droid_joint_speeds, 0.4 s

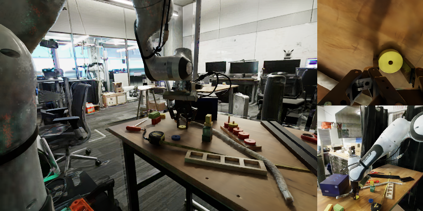R joints 9 32 8 -107 -7 139 -3, 612 193 12, 0 0 -100, -42 91 0, 36. Camera 46 -297 280, 64 74 -22, 75 -66 -3

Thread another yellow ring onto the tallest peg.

[-0.03, -0.17, 0.02, 0.00, 0.03, -0.14, -0.04, 1.00]
